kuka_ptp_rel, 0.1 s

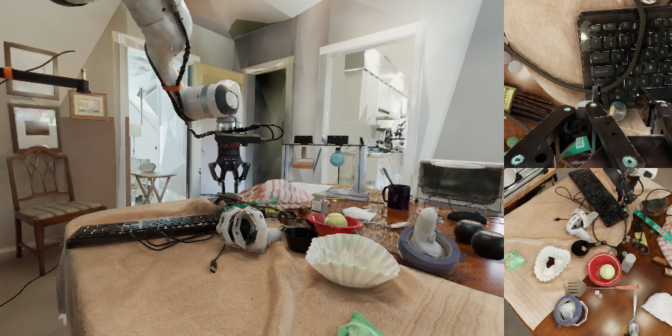R joints 24 43 -3 -83 -4 122 -42, 660 249 98, -3 -10 -99, -91 41 -2, 38. Camera 168 -378 244, 68 73 -9, 73 -68 2

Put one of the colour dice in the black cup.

PTP_REL {A1 0.35, A2 0.84, A3 0.03, A4 1.18, A5 -0.11, A6 -0.58, A7 0.50}
